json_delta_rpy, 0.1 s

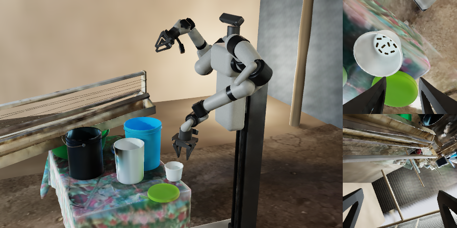R 283 -257 521, 80 4 -60, 28 86 43, 89. L 311 209 124, 7 -6 -100, -72 69 -9, 40. Camera 880 1716 912, -30 -89 -34, -95 32 0

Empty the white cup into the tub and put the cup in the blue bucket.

{"left": {"position": {"x": -0.7, "y": 0.6, "z": -3.1}, "grip": 0.45}}
